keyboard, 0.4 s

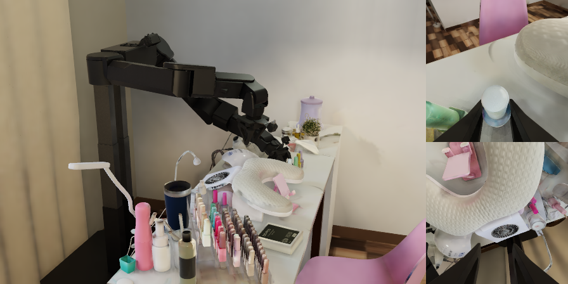R 133 582 1610, -8 99 10, -75 0 -66, 38. L 324 806 1873, 56 51 -65, -76 0 -65, 30. Camera 848, 0 34 94, 100 0 0

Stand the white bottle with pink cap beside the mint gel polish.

L> d1 f7 s2 x30
